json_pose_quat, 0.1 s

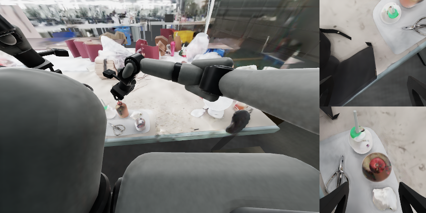R 481 285 191, 21 55 -81, 92 -38 -2, 60. L 440 514 300, 16 -9 -98, -57 -82 -2, 88. Base. Camera 63 61 532, 70 1 -71, 1 -100 0
{"right": {"position": [0.481, 0.285, 0.191], "rotation": [0.178, -0.792, -0.527, -0.253], "gripper": 0.060}, "left": {"position": [0.440, 0.514, 0.300], "rotation": [0.021, 0.950, -0.298, 0.093], "gripper": 0.088}, "base": [0.000, 0.000, 0.000]}

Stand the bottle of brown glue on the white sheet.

{"right": {"position": [0.482, 0.280, 0.210], "rotation": [0.174, -0.791, -0.530, -0.252]}, "left": {"position": [0.440, 0.514, 0.299], "gripper": 0.089}}
